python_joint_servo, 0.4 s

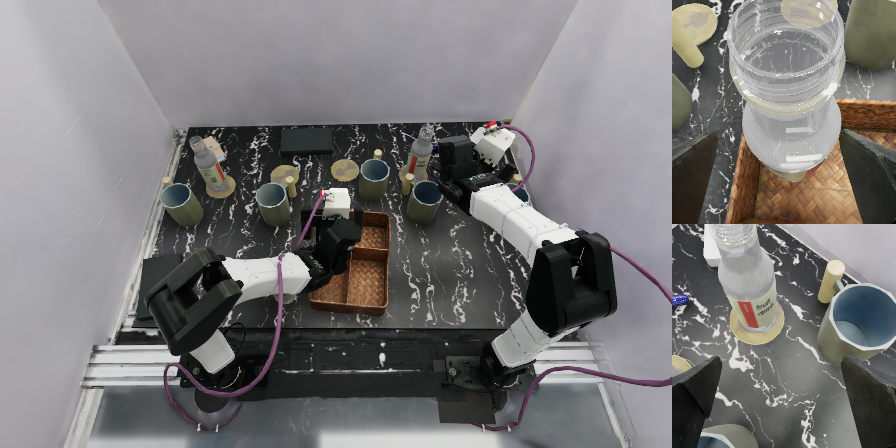R joints 17 97 70 -13 55 34, 444 -307 181, 65 -67 -35, -71 -70 1, 90. L joints -52 95 47 23 -50 -17, 350 65 112, 96 4 -29, 2 -100 -5, 90. Camera -98 44 853, 50 1 -86, 1 -100 -1
right.servo_j([0.293, 1.686, 1.220, -0.229, 0.962, 0.602])
right.gripper.move(0.090)
left.servo_j([-0.904, 1.665, 0.812, 0.398, -0.881, -0.298])
left.gripper.move(0.090)

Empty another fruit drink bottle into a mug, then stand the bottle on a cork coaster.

right.gripper.move(0.091)
left.servo_j([-0.907, 1.672, 0.843, 0.409, -0.881, -0.301])
left.gripper.move(0.091)
